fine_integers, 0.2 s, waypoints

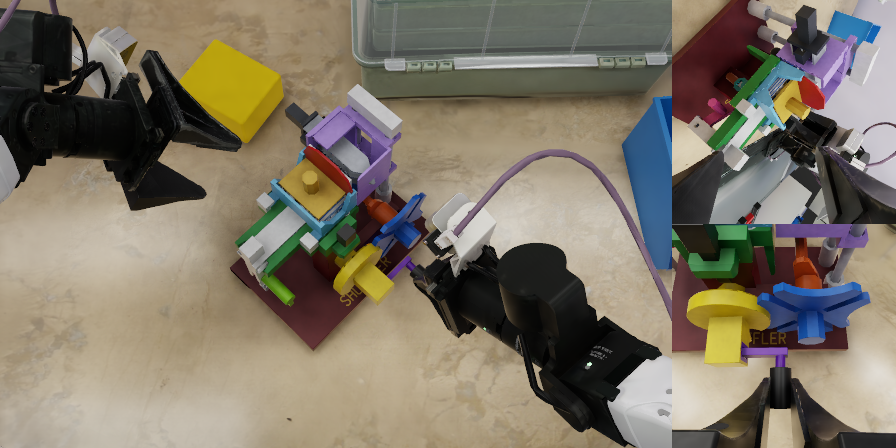R 247 -89 86, 62 62 -48, 71 -71 -1, 16. L 332 139 198, 27 -72 -65, 33 -56 76, 76. Camera 1 1 849, 38 1 -93, 0 -100 -1
24698,-8917,8619,-22242,-9108,-13183,1639,33207,13873,19805,22139,5276,1283,7592

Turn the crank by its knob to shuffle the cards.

24367,-8968,7109,-22222,-9158,-13056,0,33189,13873,19802,22139,5279,1277,7617
